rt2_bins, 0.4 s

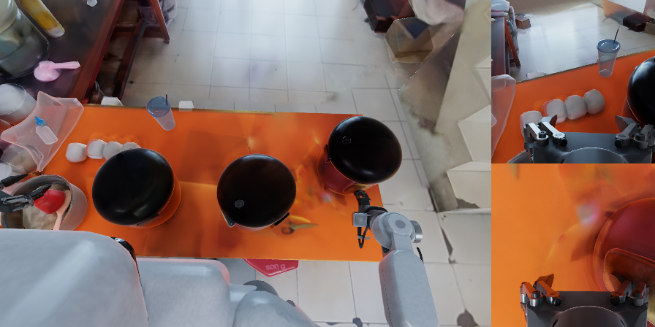R 305 -632 58, 42 -16 -89, 91 5 41, 87. L 298 459 267, 76 -29 -59, -37 -93 -2, 89. Camera 107 -175 931, 38 -1 -92, 3 -100 2

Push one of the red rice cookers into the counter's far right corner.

0 132 128 128 128 128 128 0 128 128 128 128 128 128 0
